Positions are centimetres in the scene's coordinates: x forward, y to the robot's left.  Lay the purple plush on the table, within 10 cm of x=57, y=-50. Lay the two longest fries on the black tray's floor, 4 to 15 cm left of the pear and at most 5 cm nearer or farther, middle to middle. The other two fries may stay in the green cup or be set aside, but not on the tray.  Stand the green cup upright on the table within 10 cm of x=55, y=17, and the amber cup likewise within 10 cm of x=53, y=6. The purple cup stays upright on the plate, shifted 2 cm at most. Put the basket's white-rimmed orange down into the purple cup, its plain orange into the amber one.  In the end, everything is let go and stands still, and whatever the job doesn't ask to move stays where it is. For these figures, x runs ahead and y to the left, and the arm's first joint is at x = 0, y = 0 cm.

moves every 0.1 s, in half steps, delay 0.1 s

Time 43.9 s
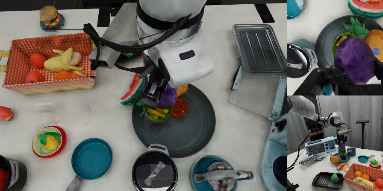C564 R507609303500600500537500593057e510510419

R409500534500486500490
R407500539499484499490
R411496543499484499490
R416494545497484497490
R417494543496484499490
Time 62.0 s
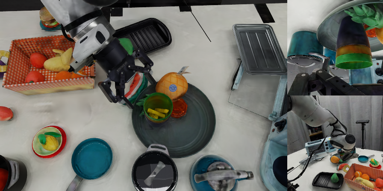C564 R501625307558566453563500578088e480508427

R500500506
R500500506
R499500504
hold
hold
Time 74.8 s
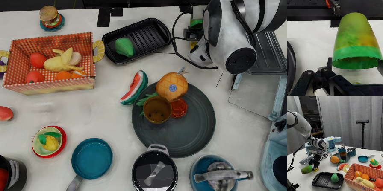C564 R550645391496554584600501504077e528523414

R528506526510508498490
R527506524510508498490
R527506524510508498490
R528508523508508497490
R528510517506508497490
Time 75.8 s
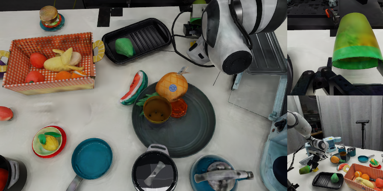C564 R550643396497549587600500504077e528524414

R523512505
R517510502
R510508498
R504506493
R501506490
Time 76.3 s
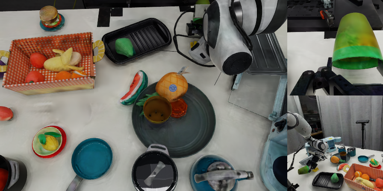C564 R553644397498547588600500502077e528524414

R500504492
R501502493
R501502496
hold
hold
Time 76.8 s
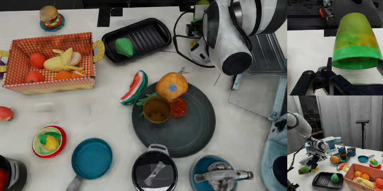C564 R553645396499548587600500501077e528523414

R500484500484500499490
R499466499469500499490
R497446500456500500490
R495426509450498501490
R493422510448494498490
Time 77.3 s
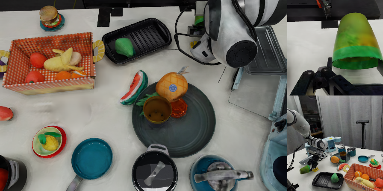C564 R555643391501562578600499500077e527516419

R491430510449488494490
R486446506453480489490
R483460501454472485490
R483472492457466482490
R484480485457464482490
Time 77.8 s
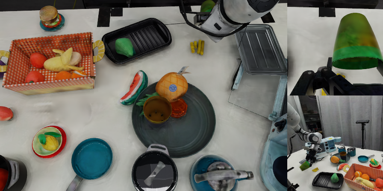C564 R557635387502583556599493507077e525498432

R486482479457462482490
R486482477457462482490
R489480476457462482490
R490478475458460481490
R490478475457460482490
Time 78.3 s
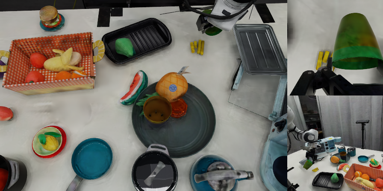C564 R559634378506594533595485527077e523492439

R490478475457460479490
R490480475457462479490
R492480476458464481490
R493480475458464481490
R496478475458464481490
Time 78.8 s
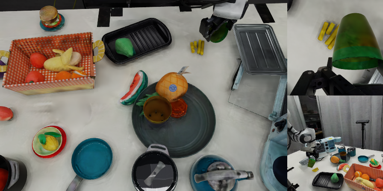C564 R560632368514599508586484548077e521488444

R499478475458462481490
R497480473458462481490
R496480472457462482490
R496482472455464484490
R494486471455464484490
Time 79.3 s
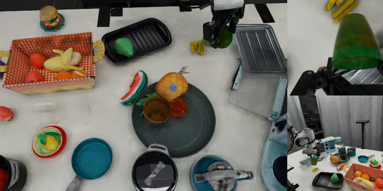C564 R563629360529595486574487566077e516488444

R497494468456464486490
R497502465458464486490
R500508459460466485490
R509518440464468478490
R515524424468472470490
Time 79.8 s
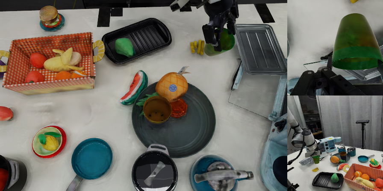C564 R563627354543585470561497580077e502493438

R517524428476480473490
R517530434479484473490
R522532447479486475490
R526528456479484481490
R527524462481484482490e419616467
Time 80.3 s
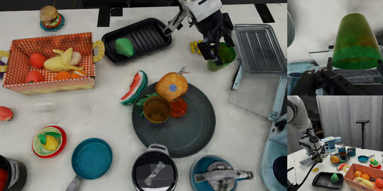C564 R564631344559573465554496584077e477512427

R521520471484486488490
R518520481486488495490
R515518489489490500490
R513520495489490503490
R511520497490490505490
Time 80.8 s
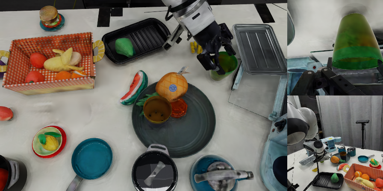C564 R565634340565567463553495585077e468525423

R510522498490490505490
R508518500492490506490
R507516501492490506490
R506512503492490506514
R504512504490490507512
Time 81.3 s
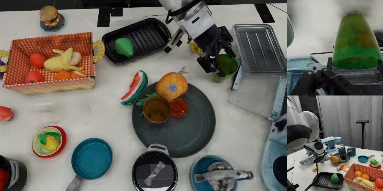C564 R566636339565566463553495585077e467528422

R504510504490490507512
R506510505492490509506
R506508505495490506500
R505506507496494504500
R503506506499496504500
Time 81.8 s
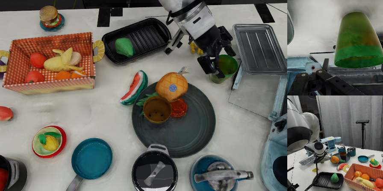C564 R567636339565566463550499587088e467529422

R499506504
R499504504
R496502502
R496498502
R496498499
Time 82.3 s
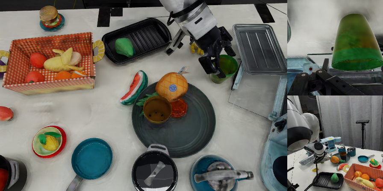C564 R567637340565567464549500587088e467529421

R497496500
R497496500
R497496500
hold
hold
hold
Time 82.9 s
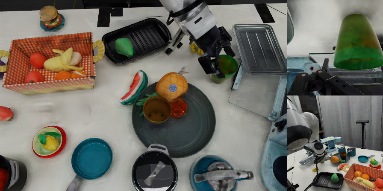C564 R566637339564567463549501587088e467528421

R502500504
R502500504
R502500504
R502500504
hold
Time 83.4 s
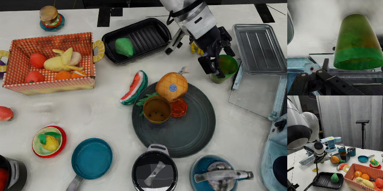C564 R566637339564567463549500587088e468528422

hold
hold
R493474507
R484448515
R478440524504504501500
R473436532507508504500
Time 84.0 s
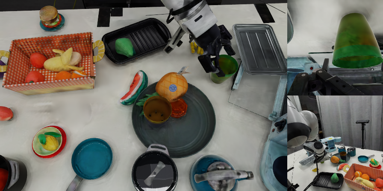C564 R565634340564568464550499587088e469523423

R475454542516518512500
R478470548522526517500
R481484550528530523500
R481490548529534527500e669362546
R479492546530534530500
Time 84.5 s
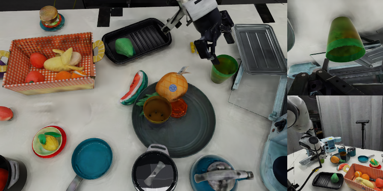C564 R561631348553577466563491577088e482507430

R479484543530534530500
R479478546528536529500
R478476550528536529500
R480484560529536527500
R479502567532532524500
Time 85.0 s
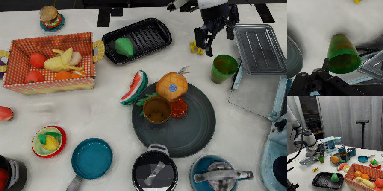C564 R559627353532590471580491559088e512490441

R479518562526526519500
R476528562528524520500
R476534562531526523500
R476536562532526524500
R480534557531524523500
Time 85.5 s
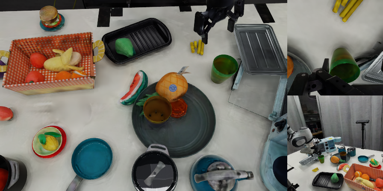C564 R556626361516597482591492540088e522484451

R484532550525518520500
R486532536519510515500
R487532529516508515500
R487532526516506515500
R488530525516506515500
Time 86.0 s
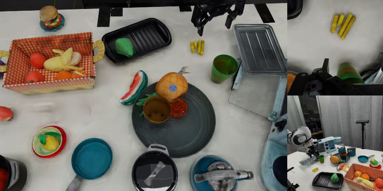C564 R554627367507599491596495526088e524483454

R491530524519506515500
R491528522516506515500
R492528514513500512500
R493528507507496510500
R495530506506494508500
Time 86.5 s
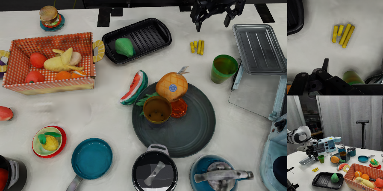C564 R553627370503600498598497519088e524483455

R493530505505492507500
R495530506505492507500
R496530504505492507500
R496530502505492507500
R497526500503494506500
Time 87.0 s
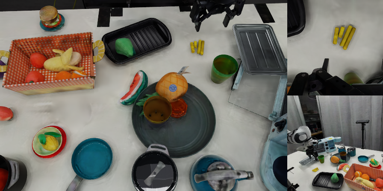C564 R552628371501600499598499520088e525484454

R501518496
R503510494
R504502496
R503498497
R503496500
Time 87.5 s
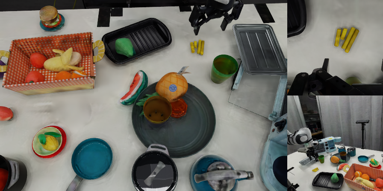C564 R552631370499600500598501522088e526485452

R501496501
R500496503
R499496501
R497496503
R497496503
R497496503
R497496503
R497496503
R497496503
R497498503
R499498504
R499500504
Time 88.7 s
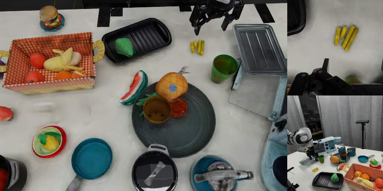C564 R552631370500600500598500522088e526485452

R500500506
hold
hold
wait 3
R497508500500484500500
R496516504500468500500
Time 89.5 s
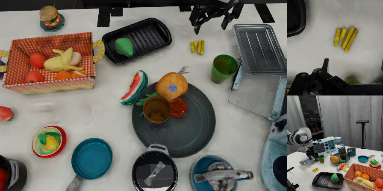C564 R552631371500600500597500524088e526485452

R495522506500456500500
R493528505500450500500
R496530502499448499500
R496534499496446499500
R496538496496446499500
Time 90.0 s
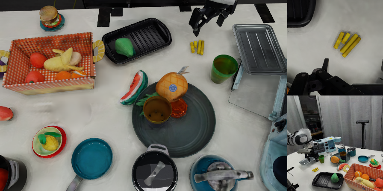C564 R551633374500600502585499552088e525485451

R496540496496446499500
R496540496497446500500
R496540496496446502500
R497540494494446500500
R498542496496446499500
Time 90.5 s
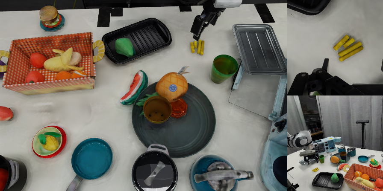C564 R550637375500600502563499578088e524486449

R498542496496446499500
R497542494496446499500
R498542493496446499500
R498542493497446500500
R498548493497456500500
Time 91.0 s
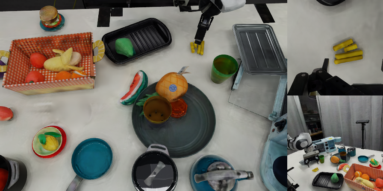C564 R549642377500600502532498595088e524488445

R500554494496468499500
R502548491496480499500
R502548491496490499500
R504546490
R505542488
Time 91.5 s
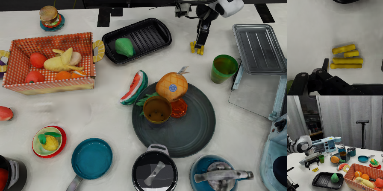C564 R548648378499600502519499598088e524490441

R505540486
R505540486
R506538484
R505538483
R506534481
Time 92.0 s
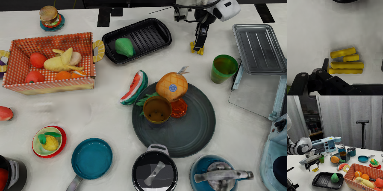C564 R548652379499600502518499598088e525493439

R508528480
R508524480
R508520480
R508518480
R505518483
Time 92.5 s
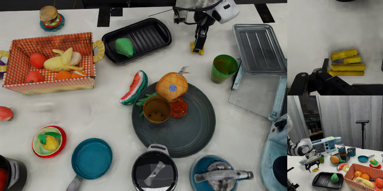C564 R548654378500600501518499598088e526494437

R504514487
R501508493
hold
hold
R499494501
